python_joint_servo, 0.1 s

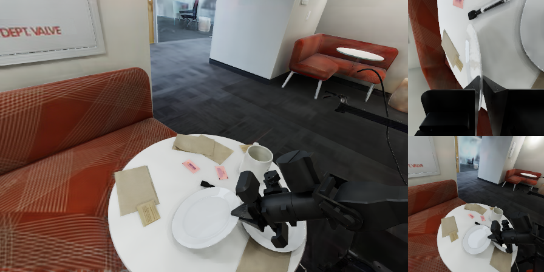R joints -3 89 38 5 -17 74, 381 32 96, 68 26 -68, -64 -24 -73, 1. Camera 295 318 522, 48 -64 -60, -74 -66 11
arm.servo_j([-0.051, 1.551, 0.662, 0.093, -0.297, 1.286])
arm.gripper.move(0.001)

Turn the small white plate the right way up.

arm.servo_j([-0.052, 1.578, 0.647, 0.131, -0.300, 1.288])
arm.gripper.move(0.000)
